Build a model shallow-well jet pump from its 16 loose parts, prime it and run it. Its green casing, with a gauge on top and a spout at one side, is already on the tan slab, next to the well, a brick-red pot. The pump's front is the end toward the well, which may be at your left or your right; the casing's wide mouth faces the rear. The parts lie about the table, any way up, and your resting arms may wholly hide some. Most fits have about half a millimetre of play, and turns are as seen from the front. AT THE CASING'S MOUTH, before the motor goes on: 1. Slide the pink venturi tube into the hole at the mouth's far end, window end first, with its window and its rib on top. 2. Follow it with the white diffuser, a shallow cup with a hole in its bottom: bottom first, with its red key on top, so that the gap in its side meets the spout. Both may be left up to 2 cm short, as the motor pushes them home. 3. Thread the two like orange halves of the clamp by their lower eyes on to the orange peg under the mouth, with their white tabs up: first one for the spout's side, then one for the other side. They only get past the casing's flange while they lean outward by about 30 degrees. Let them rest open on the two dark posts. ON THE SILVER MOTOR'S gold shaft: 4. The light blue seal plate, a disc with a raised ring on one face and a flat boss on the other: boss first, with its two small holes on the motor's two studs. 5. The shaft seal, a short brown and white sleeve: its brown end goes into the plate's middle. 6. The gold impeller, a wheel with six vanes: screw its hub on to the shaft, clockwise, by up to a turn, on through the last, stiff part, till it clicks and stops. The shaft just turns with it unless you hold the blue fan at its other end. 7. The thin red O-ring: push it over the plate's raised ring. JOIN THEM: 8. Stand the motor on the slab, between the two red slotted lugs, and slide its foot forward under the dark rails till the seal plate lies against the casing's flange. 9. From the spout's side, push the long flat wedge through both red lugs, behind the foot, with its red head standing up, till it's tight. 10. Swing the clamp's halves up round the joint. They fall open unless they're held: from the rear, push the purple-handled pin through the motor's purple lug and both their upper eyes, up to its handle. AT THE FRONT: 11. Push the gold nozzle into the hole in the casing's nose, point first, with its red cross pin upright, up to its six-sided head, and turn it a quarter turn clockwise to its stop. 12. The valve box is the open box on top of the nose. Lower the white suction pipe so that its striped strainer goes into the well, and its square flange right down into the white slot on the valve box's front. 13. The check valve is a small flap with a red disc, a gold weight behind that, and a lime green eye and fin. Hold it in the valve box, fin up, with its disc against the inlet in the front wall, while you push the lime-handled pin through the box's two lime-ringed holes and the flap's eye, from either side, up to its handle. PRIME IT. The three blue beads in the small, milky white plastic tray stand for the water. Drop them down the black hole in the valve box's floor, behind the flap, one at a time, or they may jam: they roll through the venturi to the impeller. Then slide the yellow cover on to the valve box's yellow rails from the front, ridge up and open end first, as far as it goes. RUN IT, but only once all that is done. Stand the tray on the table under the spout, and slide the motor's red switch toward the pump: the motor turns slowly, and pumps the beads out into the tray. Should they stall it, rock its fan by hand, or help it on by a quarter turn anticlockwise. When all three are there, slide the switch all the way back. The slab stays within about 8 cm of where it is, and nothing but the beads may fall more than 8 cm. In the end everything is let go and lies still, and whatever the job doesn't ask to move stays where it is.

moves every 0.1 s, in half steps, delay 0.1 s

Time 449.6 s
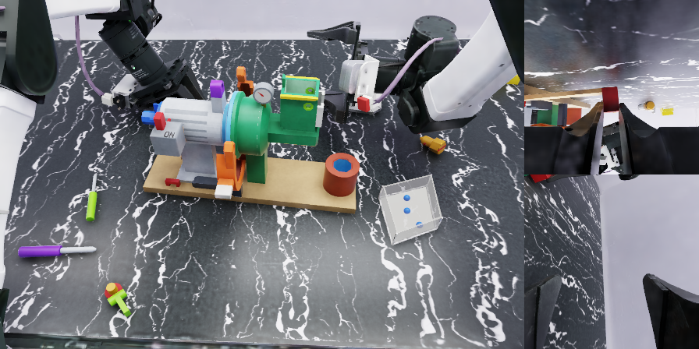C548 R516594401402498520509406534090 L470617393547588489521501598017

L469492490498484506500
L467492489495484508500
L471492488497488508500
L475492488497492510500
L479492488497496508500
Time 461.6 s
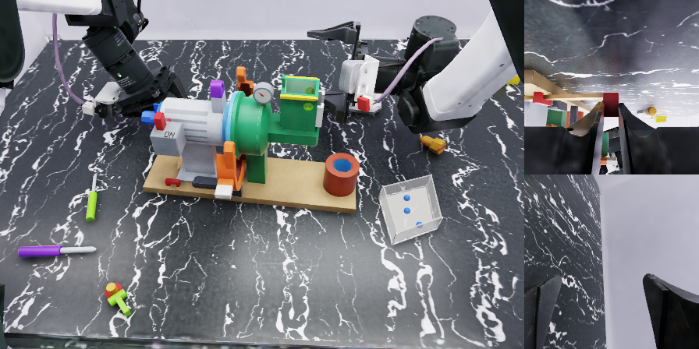C548 R516594401402498520509406534091 L465617387543590491514504599016

L504500496
L504500496
L504500496
L504500496
L504500498
L504500498
L504500498
L504500498
L504498498
hold
L502498494
L503498492500500498500
L503498490
L501496488502502498500
L501496490
L501496488504502498500
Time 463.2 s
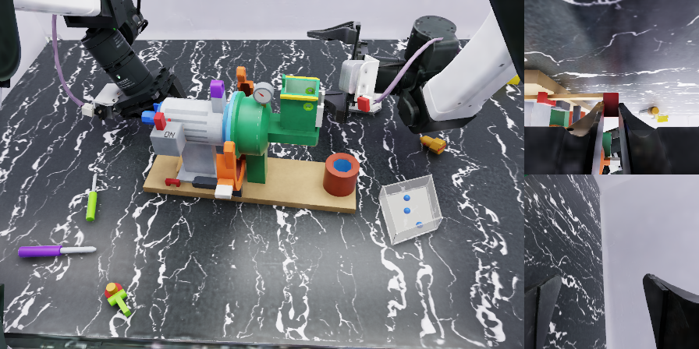C548 R516594401402498520509406534091 L465617386543590491514503599016

L501496490
L501496490
L503496492504502498500
L503494492
L501496490504502498500
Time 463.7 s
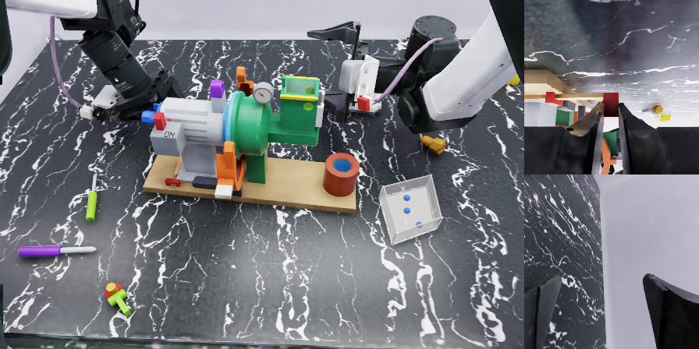C548 R516594401402498520509406534091 L465616384543590492515502599016

L501496492
L500494494
L502496498
L502496500
L502496500
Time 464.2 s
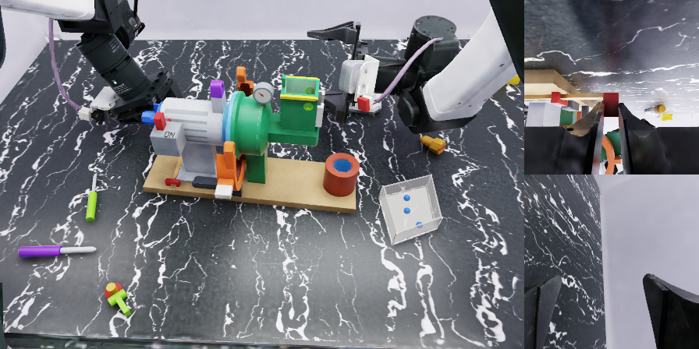C548 R516594401402498520509406534091 L465616382543590493515501599016

L502496500
L502496500
L502496500
L502496500
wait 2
L500498498
L500498494
L501498492
L501500490
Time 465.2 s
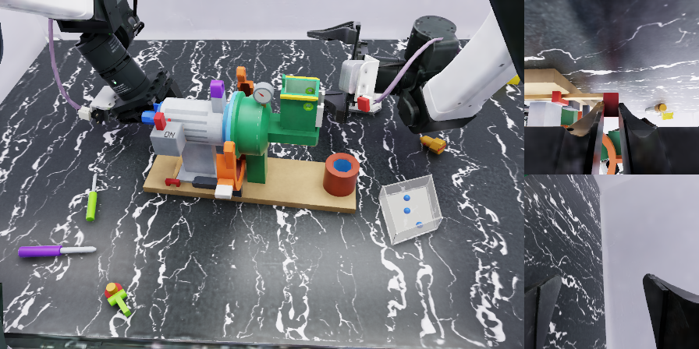C548 R516594401402498520509406534091 L465616382543590494516499599016

L501502488
L501502484
L501502482
L502502478
L500502476494502500500
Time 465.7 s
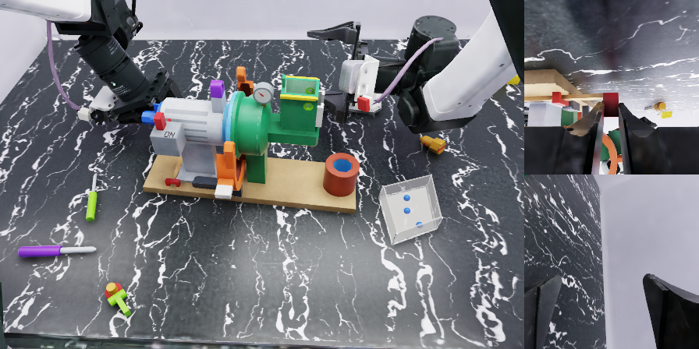C548 R516594401402498520509406534091 L465616382543590496515497599016

L500504474492502501500
L500504470490502501500
L501504468490502501500
L501504466488502501500
L501504468488504501500
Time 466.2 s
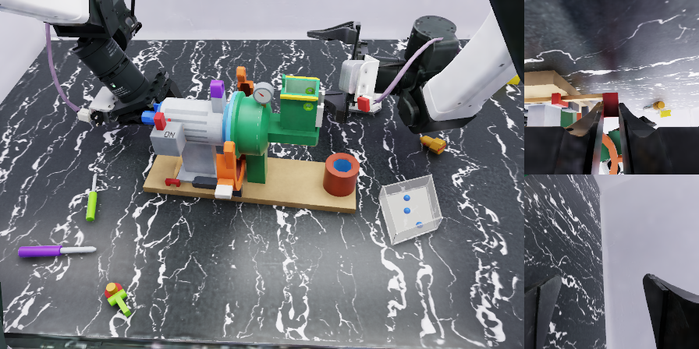C548 R516594401402498520509406534091 L465616382544590499514494599016

L499504468486504501500
L499504466486504501500
L501504468486504501500
L501504468486504501500
L500504472488504501500
L501502484492502501500
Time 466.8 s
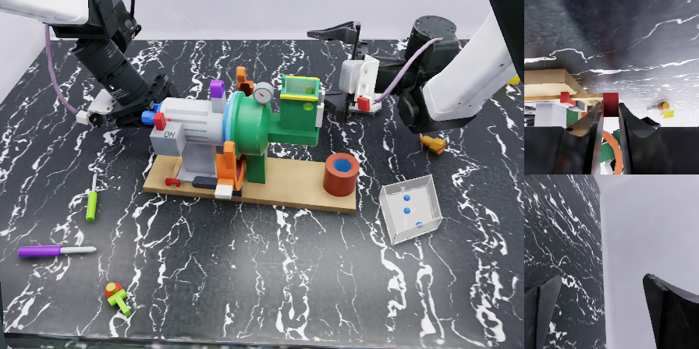C548 R516594401402498520509406534091 L465616380543590495515498599016

L501502488
L501502488
L501502490
L501502490
L501502490
L501502490
L501502490
L501502490
L501502490
L501502490
L501504488494502502490
L501508486492502501490
L501508484492502501490
L501508482490502501490
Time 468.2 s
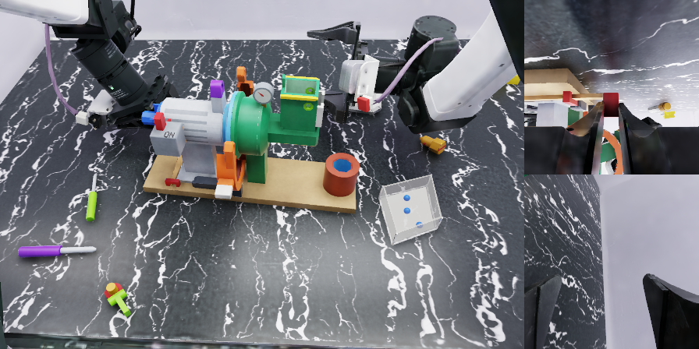C548 R516594401402498520509406534091 L465616379543590495515498599016

L502508480490502501490
L500510476490502501490
L500510474490502501490
L500510472490502501490
L498510470490502501490
L498510470490502501490
L500510470490502501490
L500510472490502501490
L500510474490502501490
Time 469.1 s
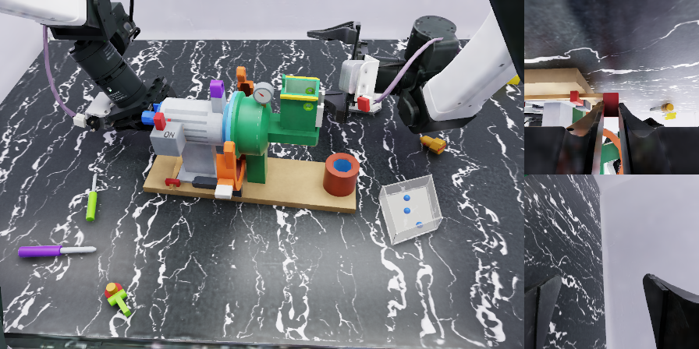C548 R516594401402498520509406534091 L464616378543590494515499599016

L502510476492502499490
L502510478492502499490
L502510480492502499490
L503510484492502499490
L503510486492502499490
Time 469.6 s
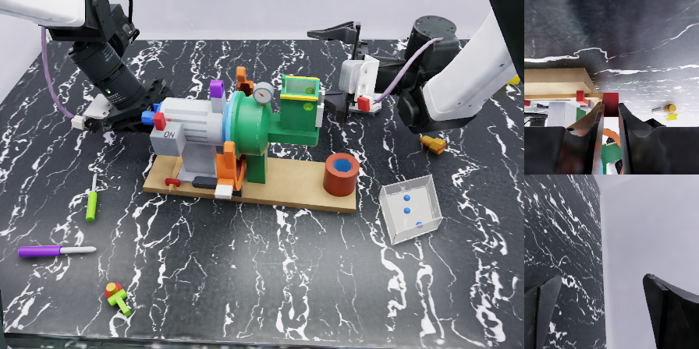C548 R516594401402498520509406534091 L464616376542590493515500599016

L503510486492502499490
L503510486494502500490
L503510486494502500490
L503508488494502500490
L505508488494502500490
L505508488
L505508488
L505508488
L505508488
L505508490
L505510490
L505508490
L505508490
L503508488
L499508486494502498490
L499508484494500498490
L497508482494500496490
L498508480494500496490
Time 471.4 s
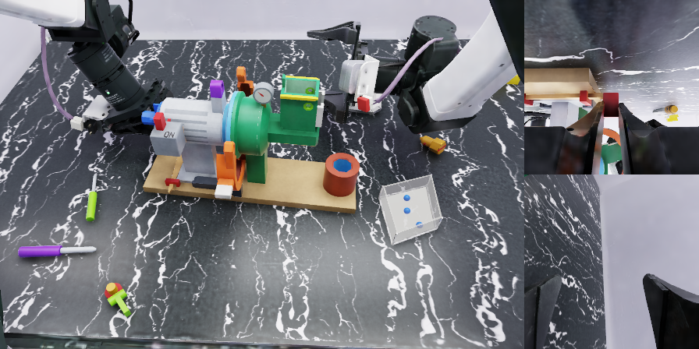C548 R516594401402498520509406534091 L464616375542590492515501599016

L498506480494502496490
L498506480494502494490
L498506480494502494490
L498506478494502494490
L498506478492504493490
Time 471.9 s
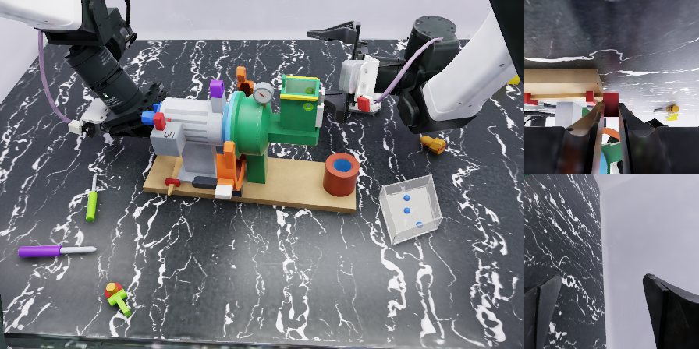C548 R516594401402498520509406534091 L463616374543590493514501599016

L498504478492504493490
L498504476492504493490
L498504476492504493490
L498504478494504494490
L497504482494504496490
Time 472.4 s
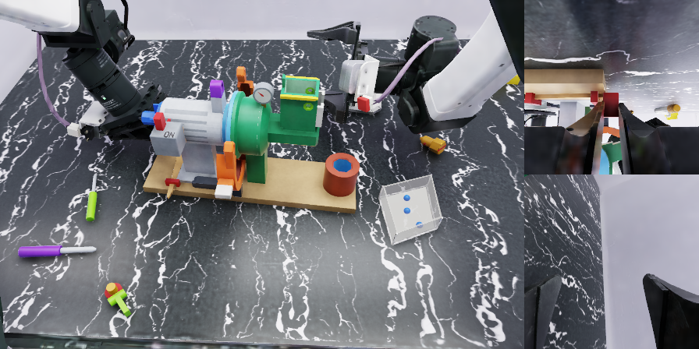C548 R516594401402498520509406534091 L463616373544590493514501599016

L499504482494504496490
L499504482494504496490
L497504482494504496490
L499504484494504496490
L499504484492504495490
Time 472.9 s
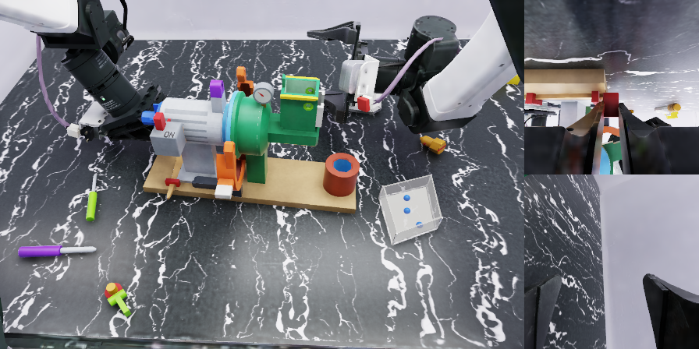C548 R516594401402498520509406534091 L463616373544589493514501599016

L499504484492504495490
L499504484492504495490
L499504484492504495490
L499504484492504495490
L499504484492504495490
L499504484492504497490
L499504484492502497490
L499506484492502497490
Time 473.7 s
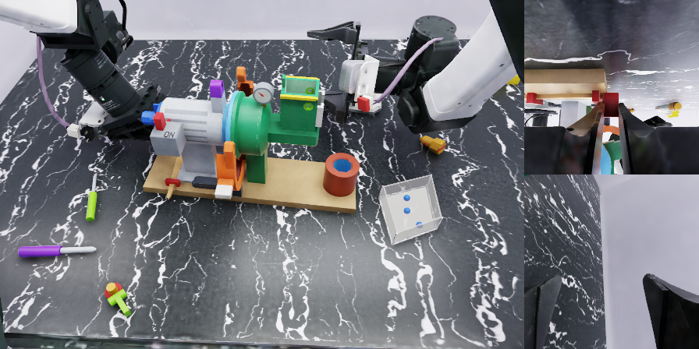C548 R516594401402498520509406534091 L463616373545589493514501599016

L499504488494502500514
L501504490494502500506
L503502492496502500507
L502504504
L502504504
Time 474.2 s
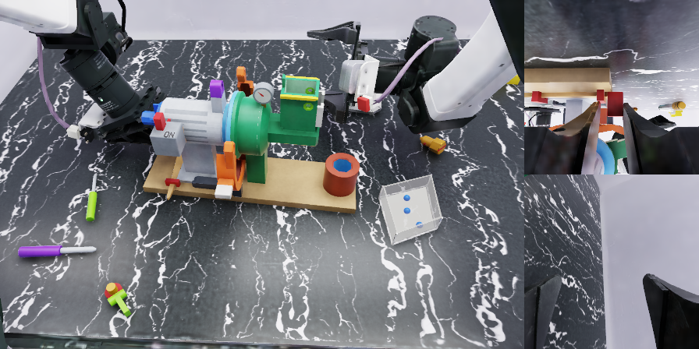C548 R516594401402498520509406534091 L463616371546589491516502599025

L502504504
L498500506
L495496508500498502500
L493494509
L491490509
L487484511502498502500
L483480513
L477472514
L473464516
L467460517
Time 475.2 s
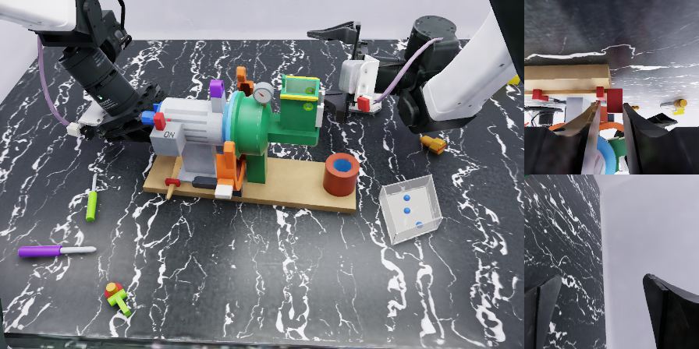C548 R516594401402498520509406534091 L463614371547588491518501598025

L462462519502494506500
L464472519501494508500
L466484543513490511500
L473490568525488514500
L476496576529488514500
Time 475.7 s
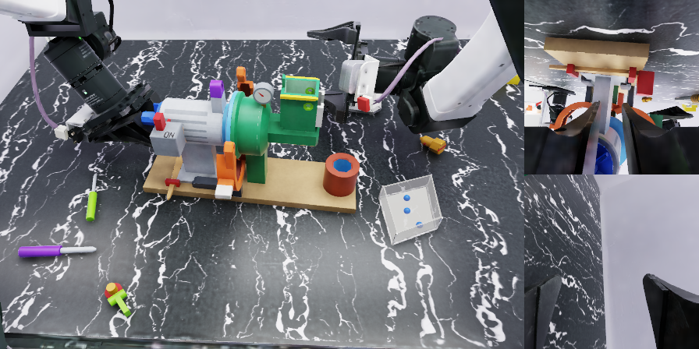C548 R516594401402498520509406534091 L461609364549584477522513597024

L476498578531488514500
L476498580531488514500
L478500576531488514500
L481506567527488512500
L484512553523490512500
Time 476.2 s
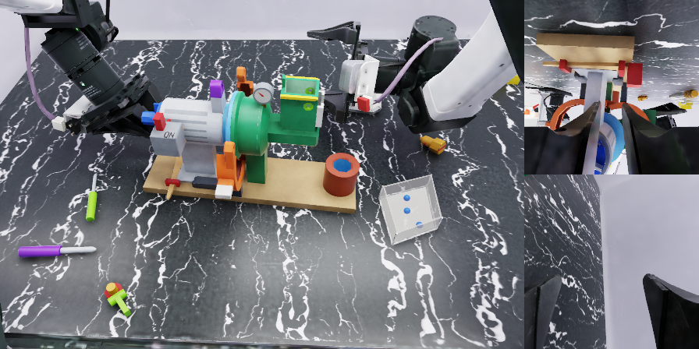C548 R516594401402498520509406534091 L460607368548586483519509598024

L487512543519494510500
L489510535517498507500
L492506525516500505500
L496502520512500503500
L499500512508500501500
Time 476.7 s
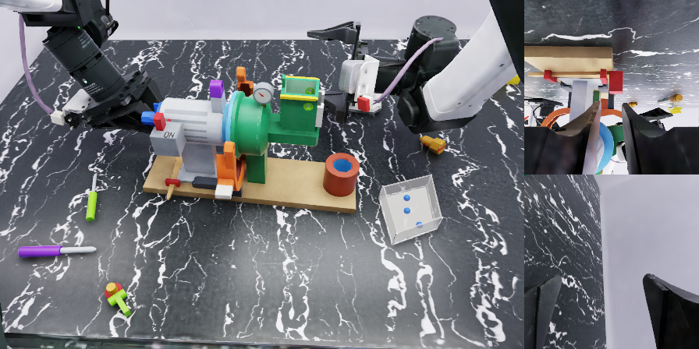C548 R516594401402498520509406534091 L459609373544589490516503599024

L500498504
hold
L500500496
L500500494
L502500494
L502500494
L502500494
L502500494
L502500494
L502500494
L484500471498500502500
L466502445498498504500
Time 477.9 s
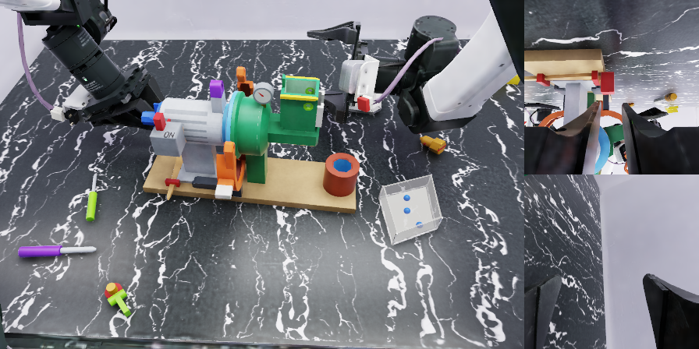C548 R516594401402498520509406534091 L458609374544589492516501599024

L452502426500496506500
L442500427503494508505
L439502435507494511505
L441506437505496512505
L439508435505496514500
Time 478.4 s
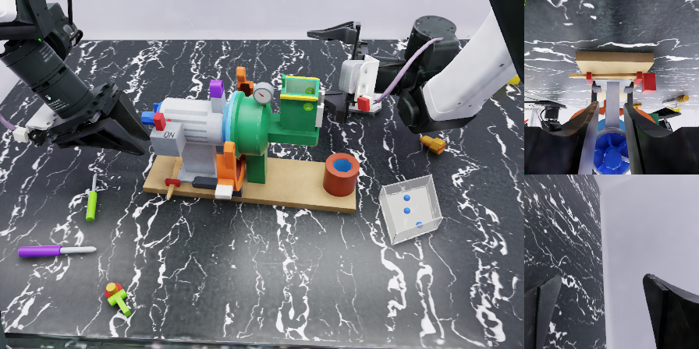C548 R516594401402498520509406534091 L449606358543590493510503599028

L439510433503496514500
L437510431503496514500
L437510429501494516505
L438510427499494516505
L438512423497496516500
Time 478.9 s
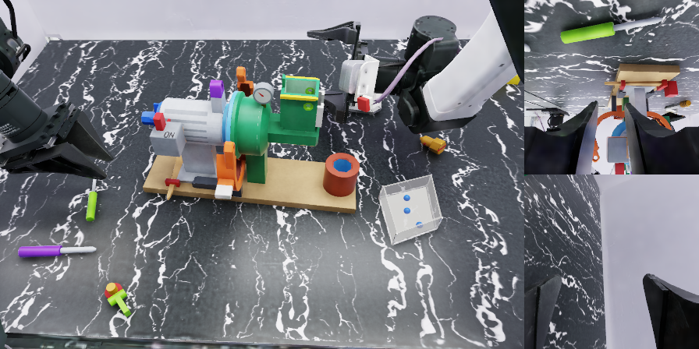C548 R516594401402498520509406534091 L438605345537593499502500600033

L438514419495496518500
L441518415493496517500
L446520418493496515500
L459518433491498513500
L468528445491500511500
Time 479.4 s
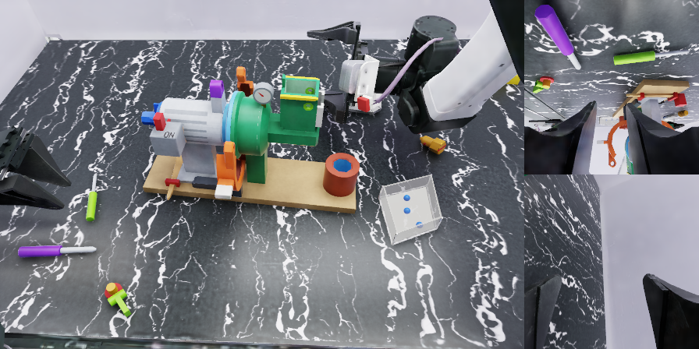C548 R516594401402498520509406534091 L427605332529596504494498600033

L478534454491502511500
L481538456491500509500
L478534468493498509500
L480530478497500510500
L481528484497500510500
